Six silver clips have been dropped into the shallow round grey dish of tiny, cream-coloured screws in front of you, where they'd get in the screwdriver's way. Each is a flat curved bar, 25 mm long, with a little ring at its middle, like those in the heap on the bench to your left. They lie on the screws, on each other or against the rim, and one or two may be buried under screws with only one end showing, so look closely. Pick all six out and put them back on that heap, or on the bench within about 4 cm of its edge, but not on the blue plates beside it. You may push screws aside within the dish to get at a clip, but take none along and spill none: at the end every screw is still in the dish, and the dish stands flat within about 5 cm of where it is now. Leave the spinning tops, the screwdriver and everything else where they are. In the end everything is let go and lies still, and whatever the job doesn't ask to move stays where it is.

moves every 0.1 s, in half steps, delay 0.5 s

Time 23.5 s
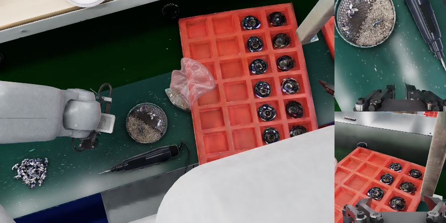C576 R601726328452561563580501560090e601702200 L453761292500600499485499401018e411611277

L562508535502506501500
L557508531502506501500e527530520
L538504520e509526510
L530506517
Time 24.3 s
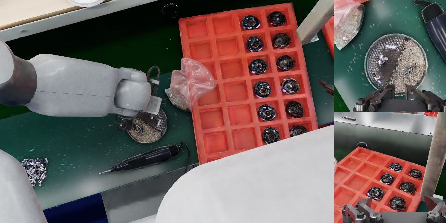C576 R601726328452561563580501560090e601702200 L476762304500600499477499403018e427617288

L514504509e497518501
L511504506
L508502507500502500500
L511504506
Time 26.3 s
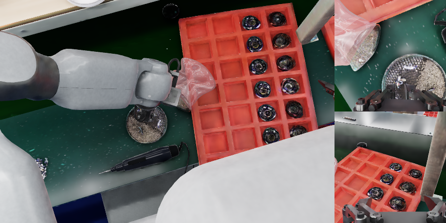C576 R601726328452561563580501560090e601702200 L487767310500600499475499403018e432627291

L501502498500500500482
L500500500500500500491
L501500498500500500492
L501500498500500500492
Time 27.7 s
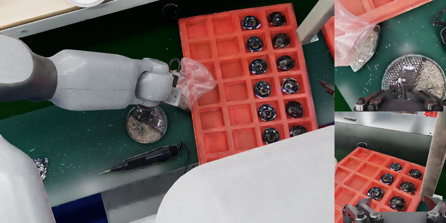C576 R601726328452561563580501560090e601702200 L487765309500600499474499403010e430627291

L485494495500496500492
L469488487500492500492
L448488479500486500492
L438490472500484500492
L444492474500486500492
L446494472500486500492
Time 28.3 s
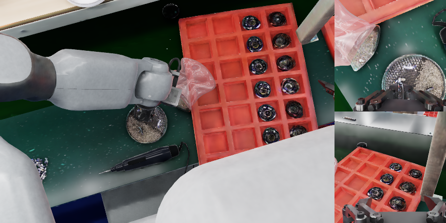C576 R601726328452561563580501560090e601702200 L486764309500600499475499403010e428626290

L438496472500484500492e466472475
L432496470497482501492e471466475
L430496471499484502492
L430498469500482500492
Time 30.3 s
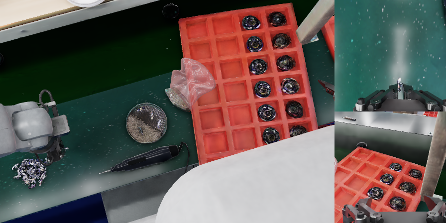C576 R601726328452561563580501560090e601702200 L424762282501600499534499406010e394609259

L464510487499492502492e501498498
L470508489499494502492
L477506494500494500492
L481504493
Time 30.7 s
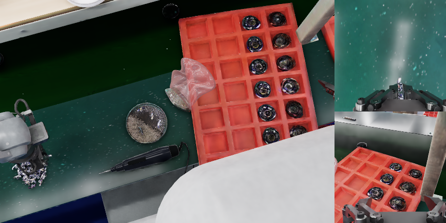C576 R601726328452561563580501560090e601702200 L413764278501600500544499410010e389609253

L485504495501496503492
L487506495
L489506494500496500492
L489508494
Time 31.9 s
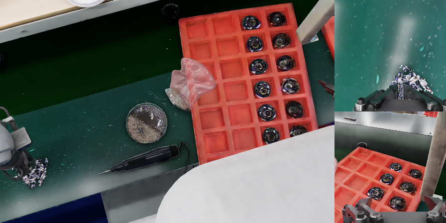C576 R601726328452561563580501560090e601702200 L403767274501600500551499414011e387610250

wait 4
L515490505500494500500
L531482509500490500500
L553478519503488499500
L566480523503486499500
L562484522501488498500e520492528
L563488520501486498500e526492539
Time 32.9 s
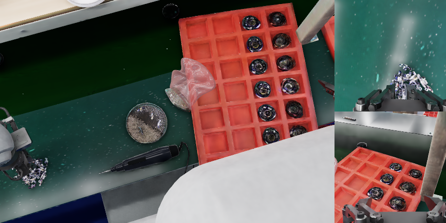C576 R601726328452561563580501560090e601702200 L404767274500600499552499415018e387610250

L565490521500484500500
L572490519498486499500
L547494512501492498500
L546496514501492498500e536490542
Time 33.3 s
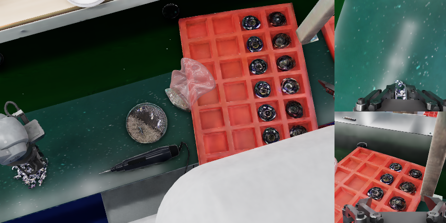C576 R601726328452561563580501560090e601702200 L413764277500600500561500420018e388610251

L558496516500484500500e550488558
L568494524499486502500
L545498512500492500500
L546500514501492498500
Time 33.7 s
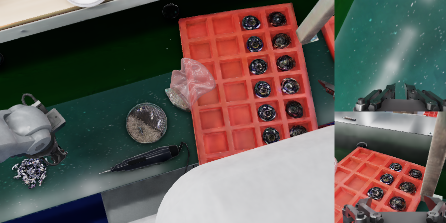C576 R601726328452561563580501560090e601702200 L427761282501600500569500427018e394610259

L557500518500484500500e548496545
L572498525500484500500e563494556
L540498518502492501500
L540500518502490501500
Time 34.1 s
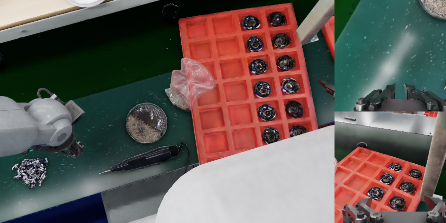C576 R601726328452561563580501560090e601702200 L437761285500600500575500434018e400609267

L555500519500484500500e536508530
L572500525501486498500e541514534
L542500519502492501500
L545502518500490500500
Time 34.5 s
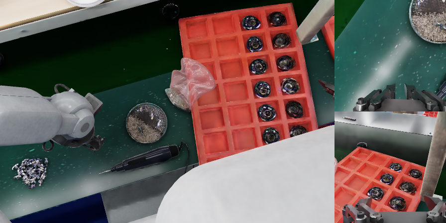C576 R601726328452561563580501560090e601702200 L449761289501600500582499442018e409610275

L556504522500484500500
L571504527503484499500
L543502517503490499500e499532508
L545504518501490498500e494540506
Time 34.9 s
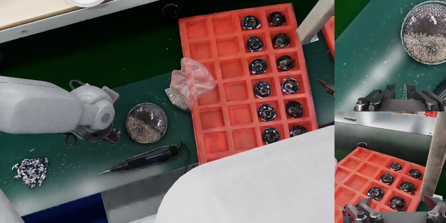C576 R601726328452561563580501560090e601702200 L460761292500600500587500450018e415612280

L557508520500484500500
L570506525501486498500
L545504518501490498500e496546505
L532506518502490501500e482556498
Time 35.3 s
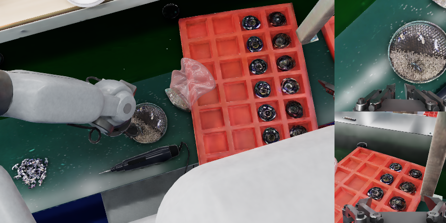C576 R601726328452561563580501560090e601702200 L469761295500600500591500459018e419615284

L536508513500490500500
L538506513501492498500
L527506514501492498500e492544497
L519504511500494500500e482552491
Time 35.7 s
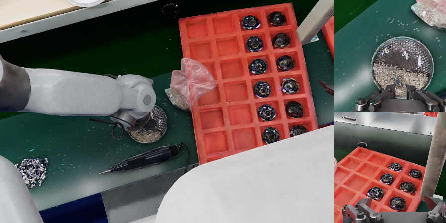C576 R601726328452561563580501560090e601702200 L480762298501600500594499467018e422622287

L517504506
L514504507501496498500
L511504506e492532493
L509504505500496500500e488538492
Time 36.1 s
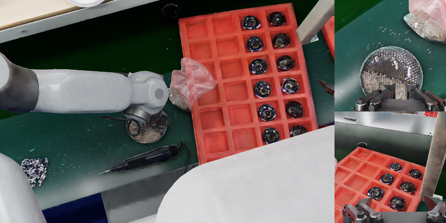C576 R601726328452561563580501560090e601702200 L487764300500600500596500473018e422630287

L511504504
L511504506500496500500
L507504505e496526494
L503502503e492524493
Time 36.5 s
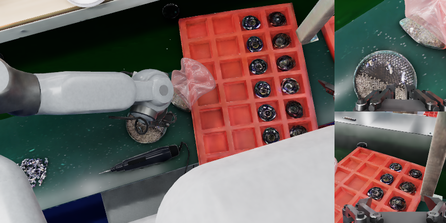C576 R601726328452561563580501560090e601702200 L490764301501600500597499475018e420637286

hold
hold
hold
hold
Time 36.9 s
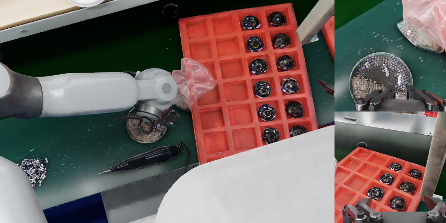C576 R601726328452561563580501560090e601702200 L492765302501600500597499477018e419642286

L497514501
L497526501
L499526497
L501518498e494532492
L501510498e491528488
L503506497
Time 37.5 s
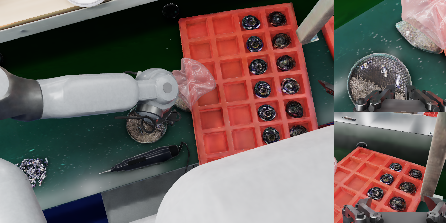C576 R601726328452561563580501560090e601702200 L492766303501600501597499478018e418645285

L502502501500500500482
L502502501500500500482
L502500501500500500491
L503500499500500500492
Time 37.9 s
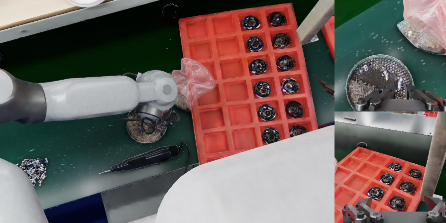C576 R601726328452561563580501560090e601702200 L492770303500600500597500478018e418649284

L503500499500500500492
L503492499
L503486499
L502470501
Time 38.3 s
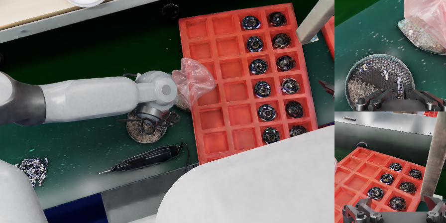C576 R601726328452561563580501560090e601702200 L492770302500600500598500478010e418650284

L499458502
L499472504e486496493
L500490500e490508492
hold
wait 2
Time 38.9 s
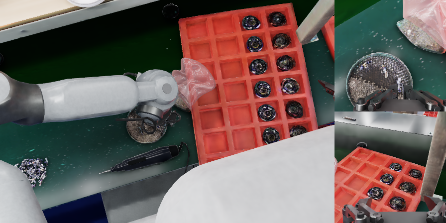C576 R601726328452561563580501560090e601702200 L492767302500600500598500478010e417649284

hold
L484494492
L467490486
L448488479500496500492
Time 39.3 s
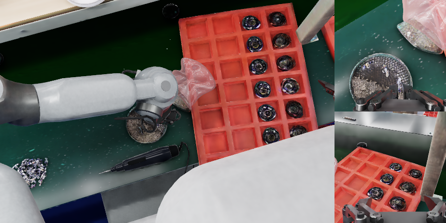C576 R601726328452561563580501560090e601702200 L492764302500600500598500478010e415648282

L438488472
L442490473
L444492472500498500492
L439494470
L433496468500496500492
L461496480
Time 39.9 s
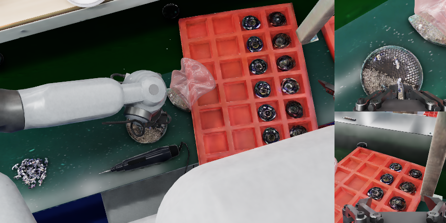C576 R601726328452561563580501560090e601702200 L482762299501600500598499480010e408646277

L461498480
L445498476500498500492e468470465
L428500468e461464454
L458498481
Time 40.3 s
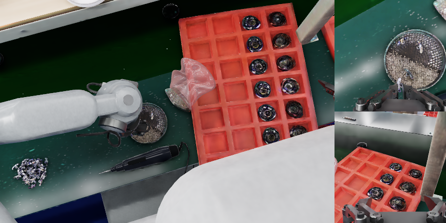C576 R601726328452561563580501560090e601702200 L470761293501600501598499482010e398642269

L459498479500496500492
L445498474
L428502468497496501492e467470448
L459500479e490468481
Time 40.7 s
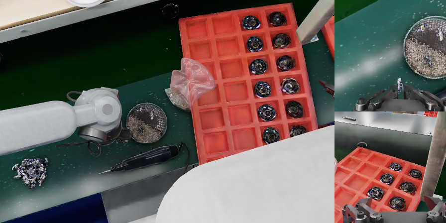C576 R601726328452561563580501560090e601702200 L461761289501600500599499483010e391639262

L455500482500498500492
L443502476502498501492
L431504467499494502492
L461500480e492472480
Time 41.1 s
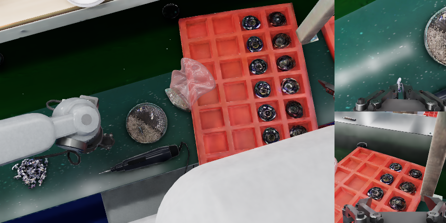C576 R601726328452561563580501560090e601702200 L449761283501600500599499486010e385635252

L458502481e495468483
L442504477500498500492
L429508466
L455504482
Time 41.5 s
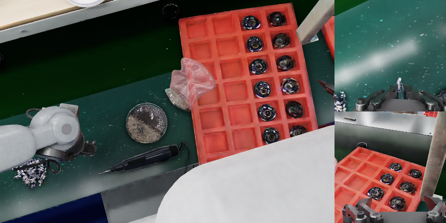C576 R601726328452561563580501560090e601702200 L440761280501600501599500487010e381631245

L457506483499496502492e498472487
L444508478e498468480
L429510473499496502492
L452506481
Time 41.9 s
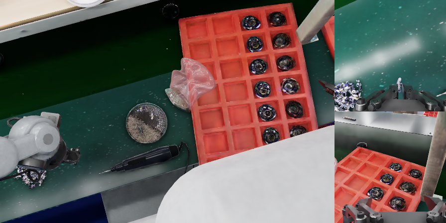C576 R601726328452561563580501560090e601702200 L430762275501600500599499489010e378627237

L462506487e501478496
L466508488500498500492e505472510
L460510486
L468508489
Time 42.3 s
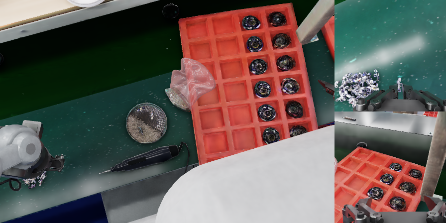C576 R601726328452561563580501560090e601702200 L418764270501600500600499491010e377623231

L475506491e507478515
L483504494500498500492e513470530
L483502494
L485504495
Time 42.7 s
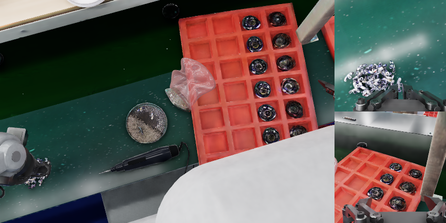C576 R601726328452561563580501560090e601702200 L413765267501600500600499492010e377620228

L486506497e510484525
L486506497502498501492e513482530
L485504495
L489504494
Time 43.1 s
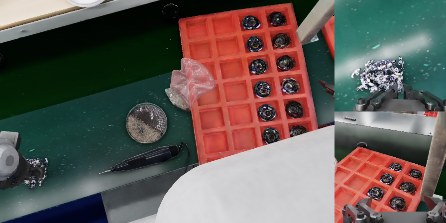C576 R601726328452561563580501560090e601702200 L409766266501600500600499493010e378617231

L494502500499498502514
L496500501499498502509e506494513
L497500501500500500506e506494513
hold
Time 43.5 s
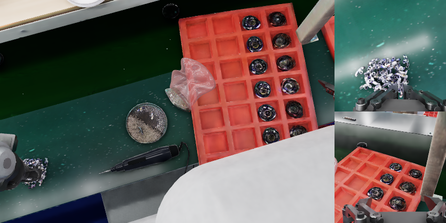C576 R601726328452561563580501560090e601702200 L407767265501600501600499493010e379615234

L496500501
hold
hold
hold
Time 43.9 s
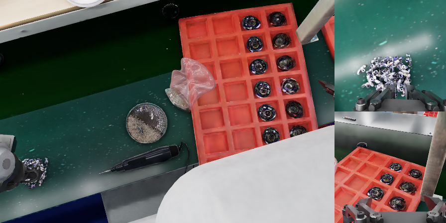C576 R601726328452561563580501560090e601702200 L406768265501600500600499494018e380615235

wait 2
L514490509
L528482516
L549478528500498500500
L563480533
L558486527501500498500e520492545
L559490525501498498500e522494546
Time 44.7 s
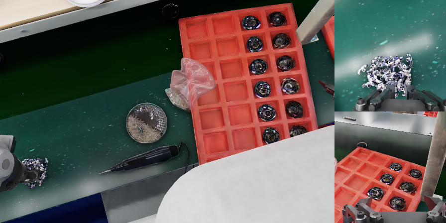C576 R601726328452561563580501560090e601702200 L406768265501600500600499494018e380614236

L562492528
L571490534501498498500
L569492533
L569496533500498500500
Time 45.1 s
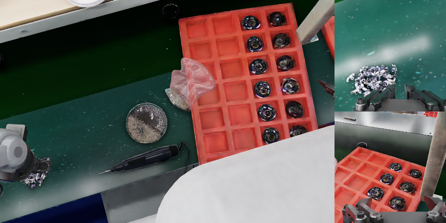C576 R601726328452561563580501560090e601702200 L415764270500600500600500496018e382613241

L571496534
L568498535501498498500
L566498536e521526537
L566500536500498500500e520530535
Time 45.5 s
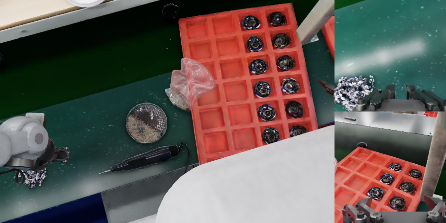C576 R601726328452561563580501560090e601702200 L428761278500600501600500499018e388613252

L570500535498498499500
L570502537501498498500
L565502538503496499500
L539502520e504534512
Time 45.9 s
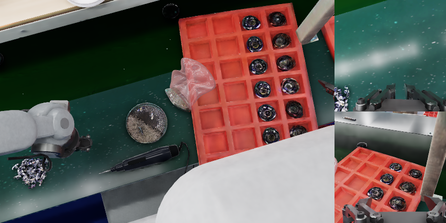C576 R601726328452561563580501560090e601702200 L440761284500600501600500501018e393615261

L541502523e501542509
L554504528498496499500
L572504536
L541502523e509540512
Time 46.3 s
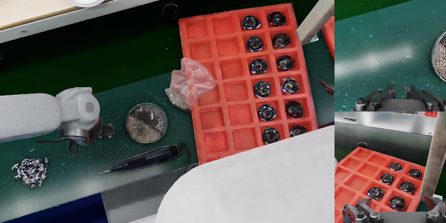C576 R601726328452561563580501560090e601702200 L455761292501600501600499504018e399621269

L539504522500498500500e501552504
L554508528
L569508533501498498500
L541506523e511548506
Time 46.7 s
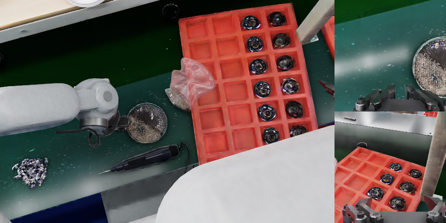C576 R601726328452561563580501560090e601702200 L463761296500600500600500506018e402626273

L530506517500498500500e498556495
L533508514
L536506517501498498500
L527506514e505544498
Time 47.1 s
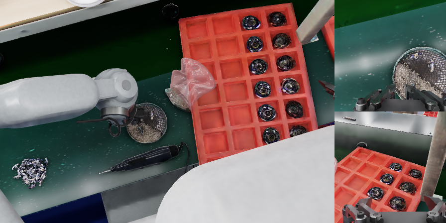C576 R601726328452561563580501560090e601702200 L473762301500600500600500507018e406634277

L519506511e498552489
L518506504
L513504507499498497500
L511504506e499534491
